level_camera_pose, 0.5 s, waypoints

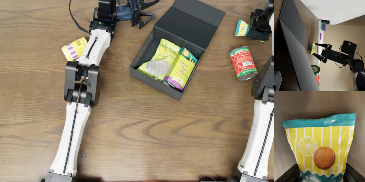R 434 891 552, 4 96 28, -20 28 -94, 50. L 64 830 610, 97 8 22, 7 -100 3, 86. Camera 913, 0 94 33, 100 0 0
R608723388504596528480528406050 L516707402597508522507400503086

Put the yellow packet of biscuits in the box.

R608723388505596528480528406049 L516707402597508522507400503087
